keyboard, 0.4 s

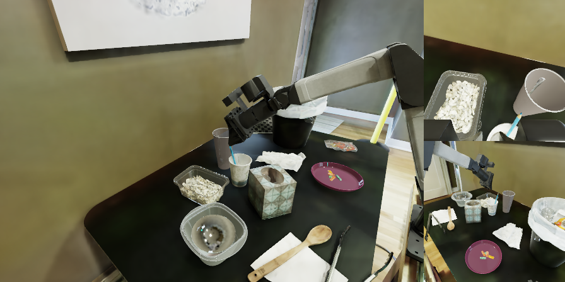R 65 339 641, -66 62 42, 47 -10 88, 23. Camera 546, -1 46 89, 100 3 0

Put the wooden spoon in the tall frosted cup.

> d8 f18 s52 k1 q8 l7
